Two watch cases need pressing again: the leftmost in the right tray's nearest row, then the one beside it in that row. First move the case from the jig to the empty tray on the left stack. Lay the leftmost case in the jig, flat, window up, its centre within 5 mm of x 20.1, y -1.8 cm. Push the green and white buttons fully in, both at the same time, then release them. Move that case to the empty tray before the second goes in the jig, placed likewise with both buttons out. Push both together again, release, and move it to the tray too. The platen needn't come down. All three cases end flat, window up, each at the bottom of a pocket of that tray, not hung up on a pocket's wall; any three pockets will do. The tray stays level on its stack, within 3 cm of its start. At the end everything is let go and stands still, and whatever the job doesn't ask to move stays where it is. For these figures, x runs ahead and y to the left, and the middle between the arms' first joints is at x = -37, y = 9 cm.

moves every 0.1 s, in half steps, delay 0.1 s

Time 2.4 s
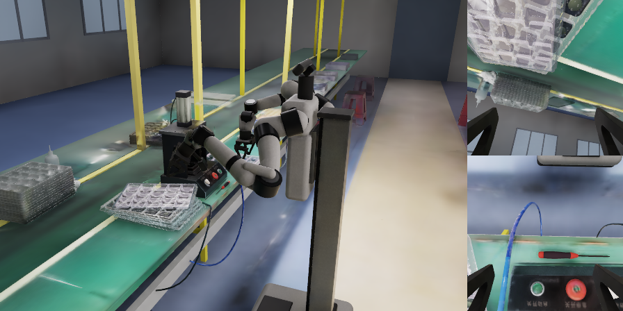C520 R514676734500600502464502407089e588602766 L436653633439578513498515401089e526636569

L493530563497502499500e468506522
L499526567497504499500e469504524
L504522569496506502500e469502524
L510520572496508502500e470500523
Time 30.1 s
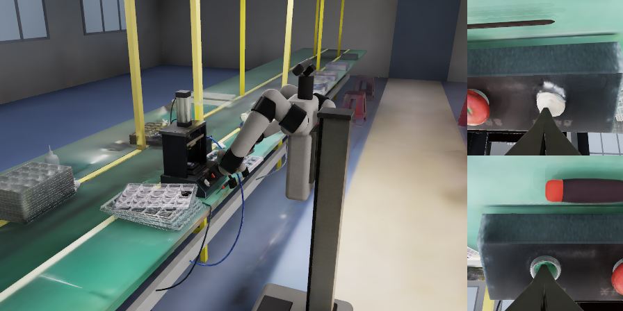C520 R484699750436573525463500407000e589618763 L469698714439572531455501411000e497633611

R579452498497502493500 L530452488497498499540
R583460514498502490500 L509448494497496503539
R568464524499502492500 L503450503497496503519
R558472531497502493540 L496458512496494502507
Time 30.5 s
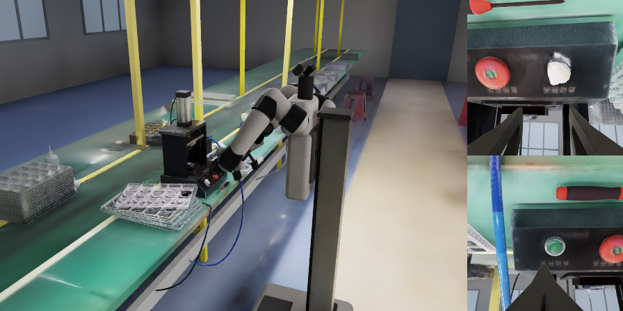C520 R497691749439576524463500407000e595602765 L474688714438572531456501410045e496630610

R551480535497502493540 L494458522
R543490554497502493538 L485458538501496502500
R540496561496502491518 L481464542501496502500
R541506591495502489506 L477472550499494503500
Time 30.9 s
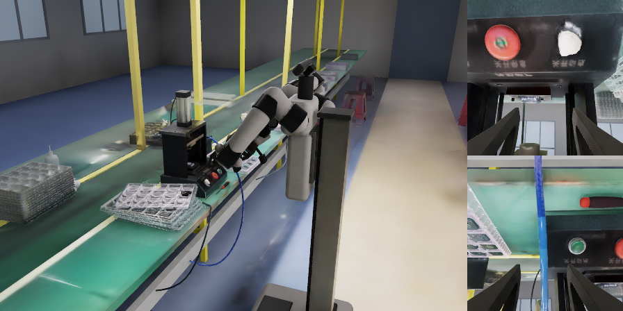C520 R507688757444580522462499408044e598589763 L472679720437572530459502409049e495629614

R545512611494502485500 L472478553497494503500
R541512628496504484500 L474484552499496503500
R536514626494504485500 L472488544
R530516615493504488500 L471502529
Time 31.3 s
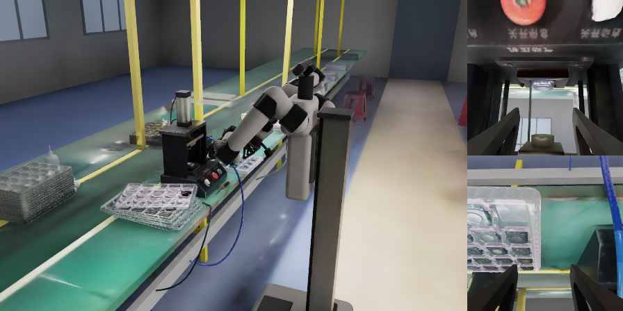C520 R517691780454586520460500408047e598585763 L466676729435571528462501408049e494629624

R524520601494504490500 L472506520
R516528567493502492500 L478508515
R511534543493500494500 L481508512
R503536518496498495500 L484506509
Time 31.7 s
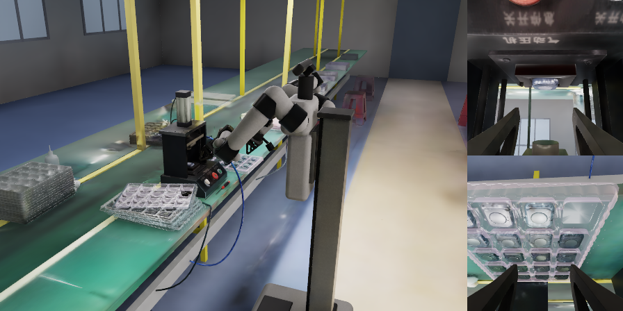C520 R522694801461590519457500410047e596591765 L461677733435571526463500407049e494629629

R498536505 L488506507
R497530499 L491502506
R497526497 L497498503
R495520498 L499496503
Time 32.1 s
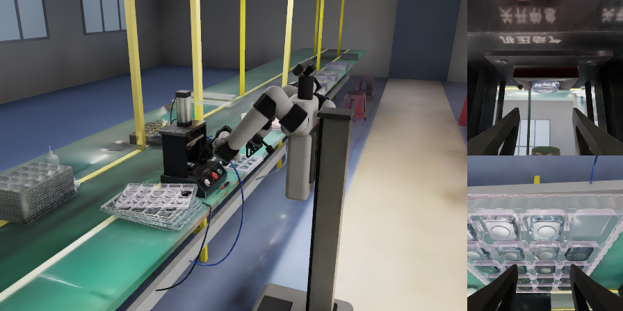C520 R522699802462591518458500409047e595596765 L459678734435571526463500407049e494629630

R497518497e488510498
R499516498e488506498
R489506500
R474488506503498507500
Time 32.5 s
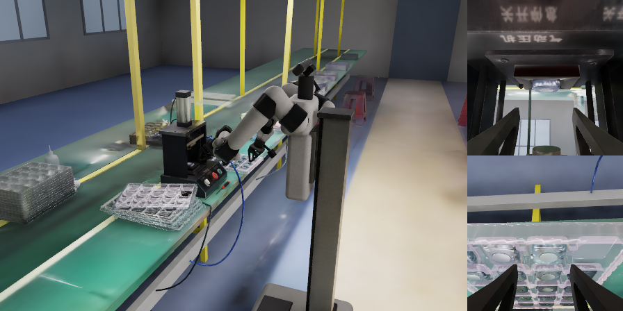C520 R524705801465592517457500410047e594599765 L459678734435571527463500407049e494629630

R486492503
R494498500
R494498500
R496498500
R496498500
R496498500
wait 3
R496514500 L487508505
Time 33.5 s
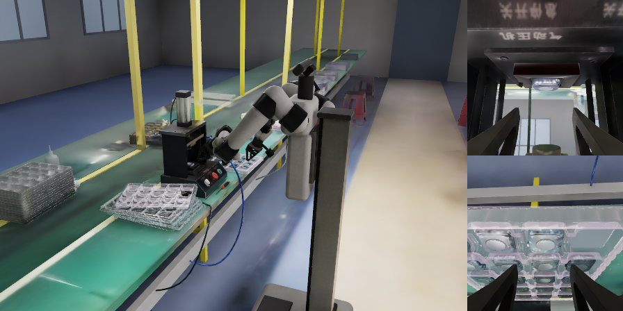C520 R522703802462591518458500409047e593599765 L459678734435571526463500407049e493629630

R493528499 L472518511
R493536499 L451528518
R498540496 L440532522
R503536497 L453528521
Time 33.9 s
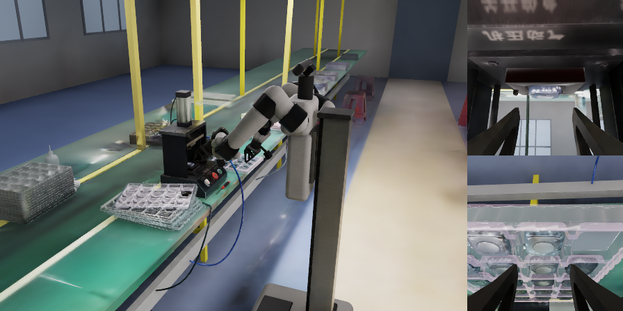C520 R519707802461590518458500409047e592603766 L452683736435571526462500407049e494629634

R501526497 L468520517
R502518499 L486512512
R502516499 L492510507
R503516501 L497510503
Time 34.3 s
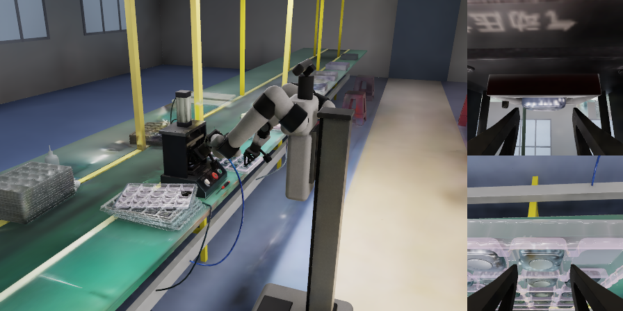C520 R519711802461590518458500409047e591607765 L445686739434571527462500408049e495628639

R502516499 L496508500
R500514500 L498508501
R501512502 L497508499
R503510501 L500508500
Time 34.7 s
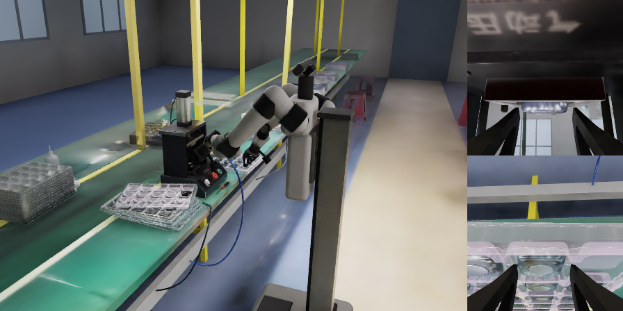C520 R518713802461590518458500409047e590609765 L445687740434571527462499408049e495629640

R502506499 L500508500
R502504499 L500506500502498499495
R504504498 L499506498502498499495
R502504499 L501506497502498499490
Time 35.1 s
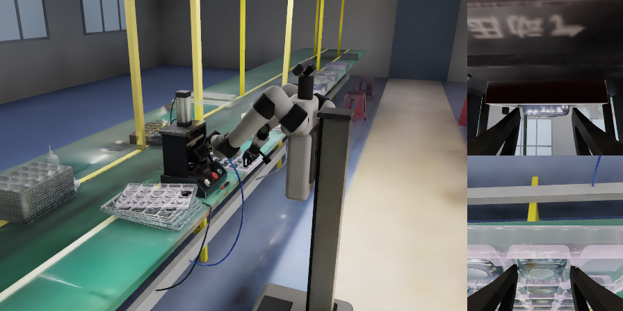C520 R518713803461591518458500409047e590610765 L445688740434570527461499408044e495629640

R504504498 L500506496500498500490
R502504499 L500506496500498500490
L500506496499498498492
L501506497499498498495
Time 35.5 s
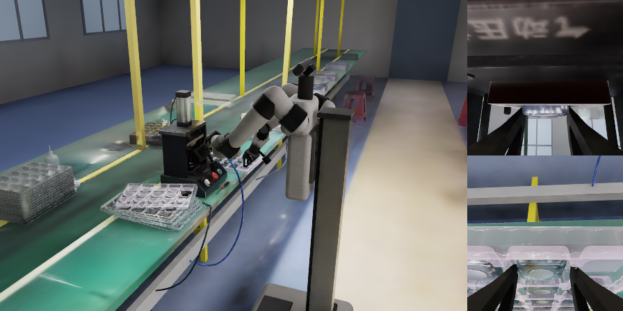C520 R518713802461591517458500409047e590610765 L445688740434570527462500408038e495629640

L501504497500500500495
L498504496500500500505
L501504497
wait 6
R499498503499502498495 L501496497
R498494505499502498495 L500492496
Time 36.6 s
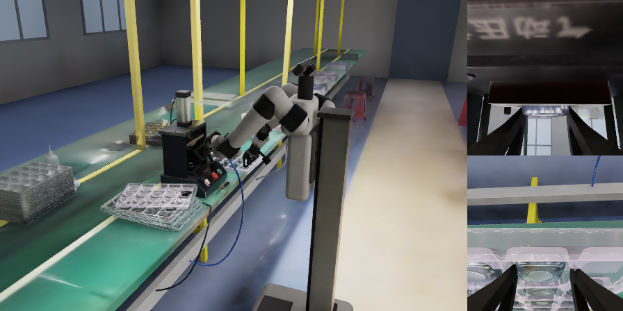C520 R518714802462591517458500409046e590610765 L445688740434570527462500408038e495629640

R497494503500500500490 L500488494
R500498500500500500490 L496482495
R500498500500500500491 L497480497
R497498499500500500492 L497478499
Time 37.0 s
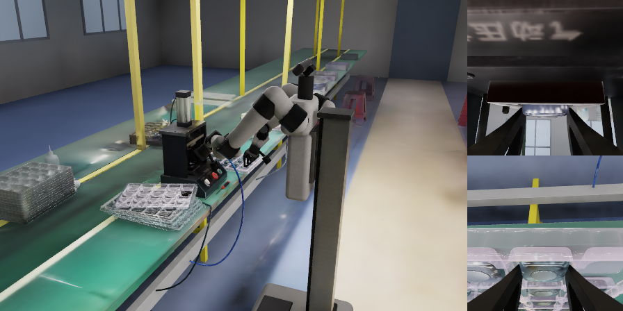C520 R518714803462591518458500409038e590610765 L446687739435571527462501407038e495629639

R497480499500500500495 L514472492
R498462501500500500505 L528468484
R497448499 L551468471498496496500
R498448496 L566474456496490491500
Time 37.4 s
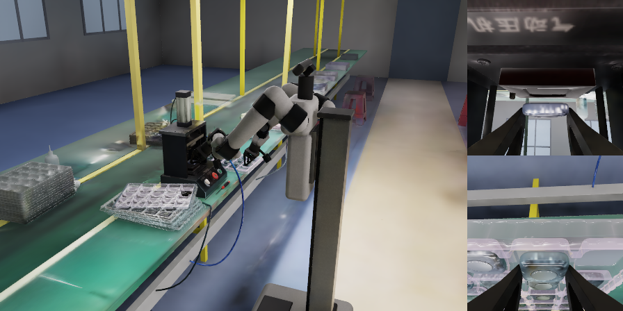C520 R518710803463591517457500409038e590607765 L451683737435572527463501407038e494629635

R507454491 L561474447497490493500
R513458490 L552484442497492493500
R507470495 L532492429496492491500
R499484503 L521492424496490491500
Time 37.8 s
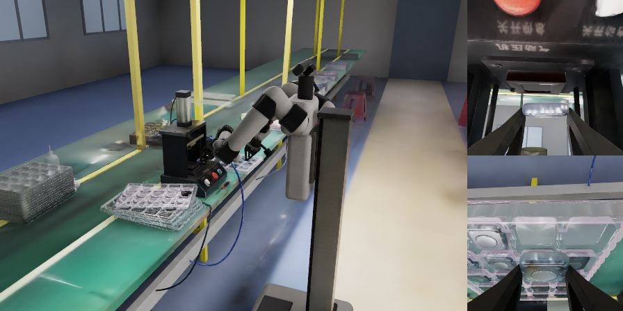C520 R520702800463591517458500409038e593599765 L462678728439576523468502405038e494629625

R496494502 L506494409494488491500
R497498497 L502494398496488491500
R497498499 L489496377495486489500
R497496497 L481494363495484487500e508438393
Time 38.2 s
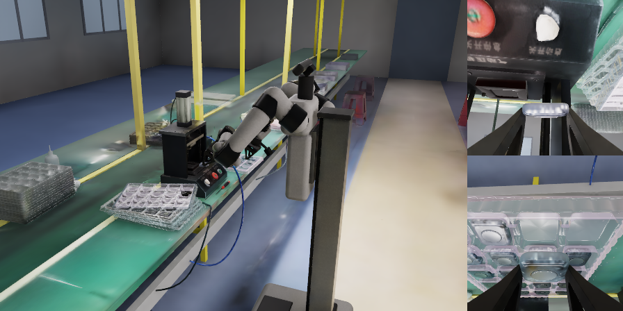C520 R520701801463591518458500409038e593598765 L466677710444581517475503403038e494626610

R497496497 L468492362495484487500e514424395
R498498501 L461490367495486489500
R499498503 L452486371495486489500
L448488372495486489500
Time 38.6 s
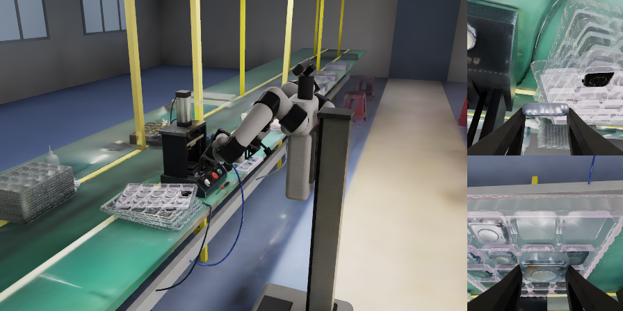C520 R519701800462591517458500409038e593598765 L461678683452587508487502401038e498614591

L449490380495486489500
L455490389496488491500
L464496417497492493500
L469502439498492496500
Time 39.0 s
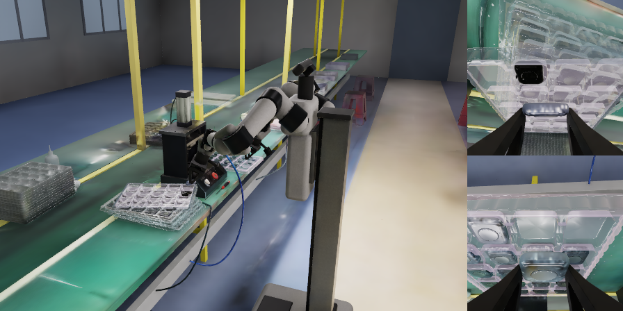C520 R519701800462591517458500409038e593598765 L454678661460592502495501400038e503602579

L479512470
L487516490
L493518499
L495518504
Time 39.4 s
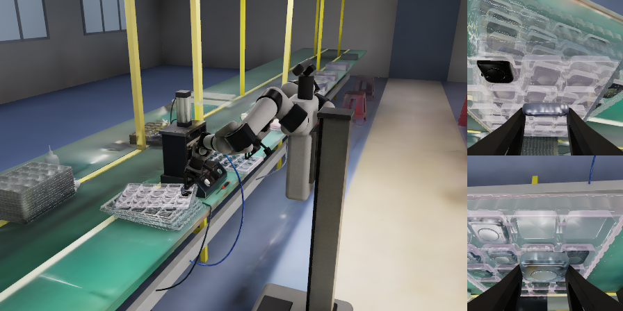C520 R519701800462591517458500409038e593598765 L450681654461592500499500400038e505600577

L497512510
L497512508
L496508506
L496506506
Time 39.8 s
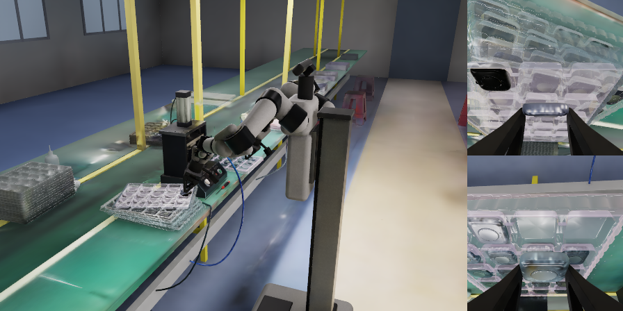C520 R519701800462591517458500409038e593598765 L449684654461592500499500400038e504602578

L499500507
L499496507
L499494507
L499494507
L499496507
L498496505
L499496503
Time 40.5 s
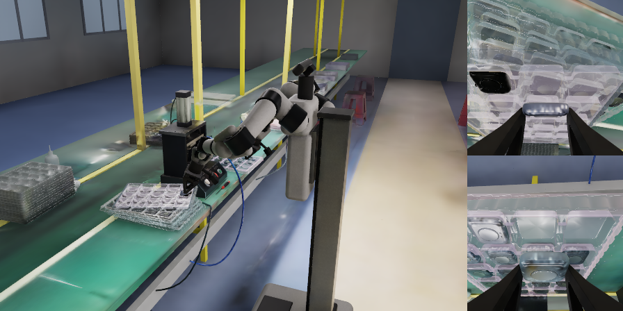C520 R519701800462591517458500409038e593598765 L449685654461592501499500400038e504603578

hold
hold
R494494481501500502500 L502510504500504494500
R489486461502498506500 L502522506498506490500
R476472425502496510500 L500526506500504494500
